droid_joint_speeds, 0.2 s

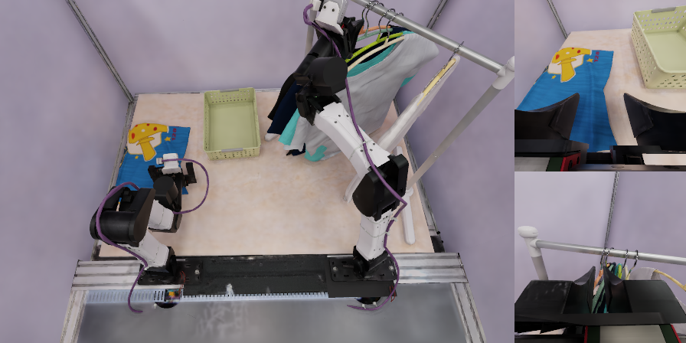R joints 29 110 111 52 60 -56, 478 -228 513, 69 -61 39, -69 -72 11, 18. L joints -5 94 9 75 -13 3, 355 314 60, 98 14 -16, 13 -99 -9, 91. Camera -145 0 937, 47 2 -88, -2 -100 -3

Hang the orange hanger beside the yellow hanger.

[0.00, -0.01, 0.00, 0.00, 0.00, 0.01, 0.80, 0.00, 0.00, 0.00, 0.00, 0.00, 0.00, 0.00]
